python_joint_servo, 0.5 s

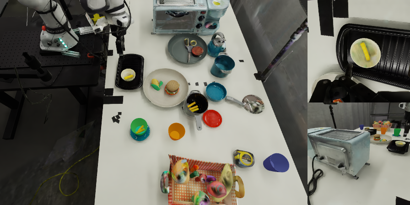R joints -6 -4 -24 -158 -50 157 18, 351 -214 140, 0 -32 -95, 2 95 -32, 88. Camera 460 -863 844, 4 45 -89, 100 -8 1
arm.servo_j([-0.105, -0.071, -0.412, -2.751, -0.881, 2.736, 0.314])
arm.gripper.move(0.088)

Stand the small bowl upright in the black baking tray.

arm.servo_j([-0.111, -0.068, -0.403, -2.745, -0.871, 2.726, 0.302])
